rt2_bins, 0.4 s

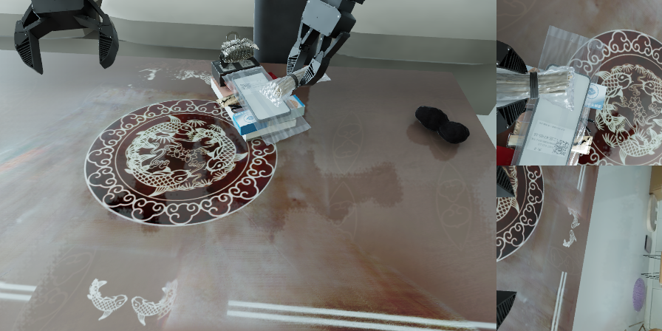R 472 -337 191, 78 23 -58, 28 -96 0, 94. L 304 30 107, 29 -33 -90, -74 -68 1, 26. Camera 893 -14 493, -66 -7 -75, -11 99 1

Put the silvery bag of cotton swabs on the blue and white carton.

0 128 128 128 128 128 128 0 147 87 128 128 128 88 203
